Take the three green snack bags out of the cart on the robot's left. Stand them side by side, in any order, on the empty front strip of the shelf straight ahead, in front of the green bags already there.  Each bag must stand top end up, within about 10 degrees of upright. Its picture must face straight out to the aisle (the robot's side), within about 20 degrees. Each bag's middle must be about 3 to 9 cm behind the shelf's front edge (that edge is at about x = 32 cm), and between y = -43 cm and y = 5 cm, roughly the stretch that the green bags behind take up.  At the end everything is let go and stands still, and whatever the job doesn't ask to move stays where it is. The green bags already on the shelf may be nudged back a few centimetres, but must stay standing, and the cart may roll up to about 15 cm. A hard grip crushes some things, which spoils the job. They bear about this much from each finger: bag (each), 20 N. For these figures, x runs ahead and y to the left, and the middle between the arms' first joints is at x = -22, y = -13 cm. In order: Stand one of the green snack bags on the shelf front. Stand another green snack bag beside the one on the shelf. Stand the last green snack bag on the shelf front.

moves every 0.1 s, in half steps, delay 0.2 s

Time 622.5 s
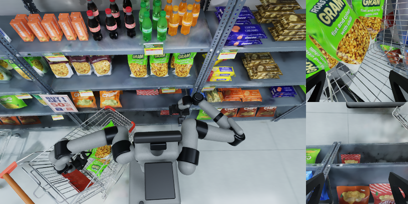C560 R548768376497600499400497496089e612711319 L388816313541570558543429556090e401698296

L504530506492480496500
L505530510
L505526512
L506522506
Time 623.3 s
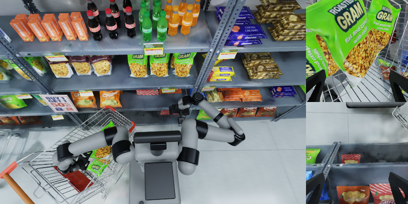C560 R548768376497600499400497496089e612711319 L387824315533573560531431566090e401704295

L506514502
L506514502
L508512500
L506508500
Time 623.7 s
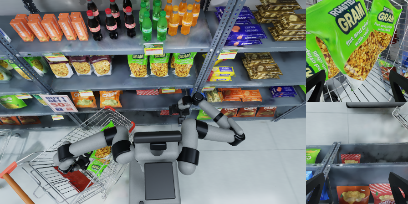C560 R548768376497600499400497496089e612711319 L387826316533573560531431566090e401706295

L504504498
L502504500
L504504500
L504504500
L504502498
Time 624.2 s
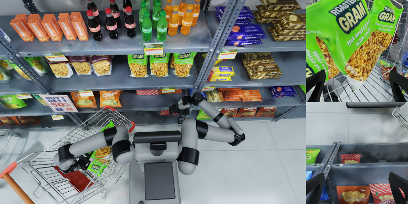C560 R548768376497600499400497496089e612711319 L388827316533573560531431566090e401707295

hold
hold
hold
hold
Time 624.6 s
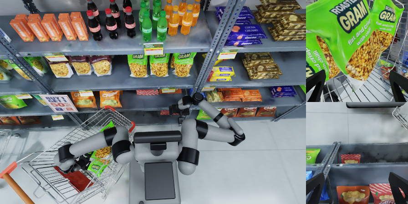C560 R548768376497600499400497496089e612711319 L388827316534573560531431566090e402710294

hold
L498530508504494494500
L497558514507486488500
L510556507507486486500
L522554501509488486500
L509550513514486493500
L505534512512490497500
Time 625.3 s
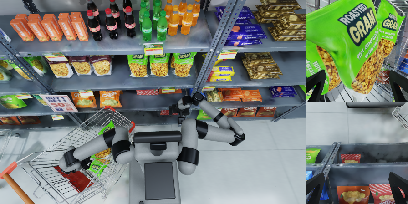C560 R548768376497600499400497496089e612711319 L387837318533567566522426564090e405721292

L519522517512496493500
L513516525514500493500
L509512522510498497500
L515508523508498496500
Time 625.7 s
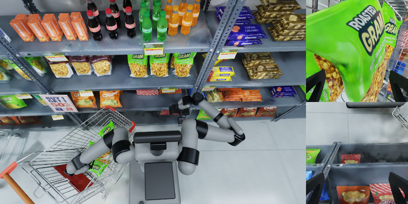C560 R548768376497600499400497496089e612711319 L387842322533560573518420558090e410733291

L511502523508500496500
L505498524508500498500
L505498518
L503498516
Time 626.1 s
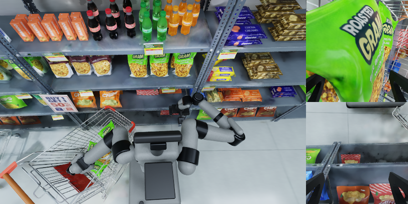C560 R548768376497600499400497496089e612711319 L389844325533556576516417554090e413737292

L501498516
L501498516
L505500514
L505500514
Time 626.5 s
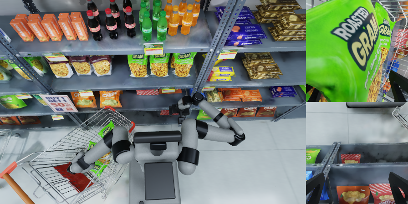C560 R548768376497600499400497496089e612711319 L390843327533556576516417553090e413737292

L501498510
L498498506
L498498506
L496498506
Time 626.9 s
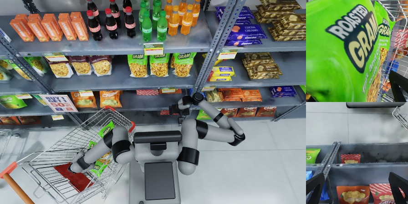C560 R548768376497600499400497496089e612711319 L391844329534555576515417553090e413737292

L496498506
L498498504
hold
hold
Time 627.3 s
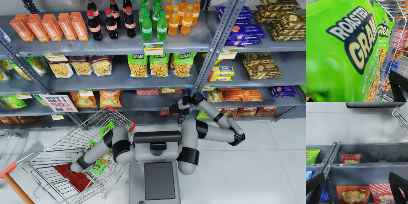C560 R548768376497600499400497496089e612711319 L391843330533555577516417553090e413737293

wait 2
L498500498500500500495
L498498498500500500495
L500498498500500498492
L500496496500500498492
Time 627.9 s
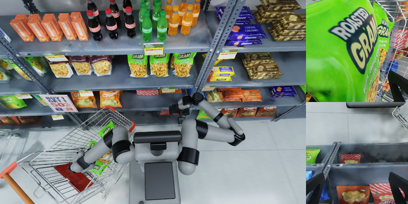C560 R548768376497600499400497496089e612711319 L390843329533555577516417553084e413737293

L500494498500500500492
L500488502502500500492
L498480502500500500492
L498476500500502500492
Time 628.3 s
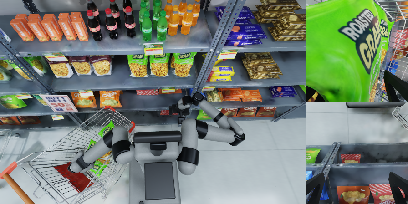C560 R548768376497600499400497496089e612711319 L391842330533554577515416553071e411735292

L498466498500508500492
L498458500500512502492
L498448500498516502492
L496442502496518502492
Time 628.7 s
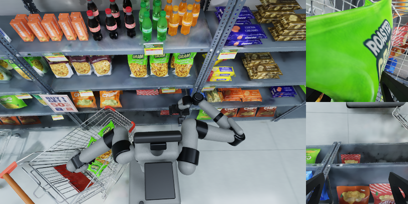C560 R548768376497600499400497496089e612711319 L392836329537555575517417553060e407727292

L492436504496520504492
L492432506496520506492
L492430498494516506492
L492428494492512506492
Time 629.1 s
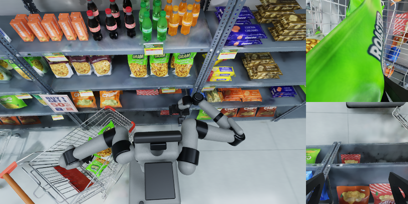C560 R548768376497600499400497496089e612711319 L393825328547558567526419553050e402713294

L492454498496508506492
L490482505500502504492
L498498506502500500492
L504500502500500498492
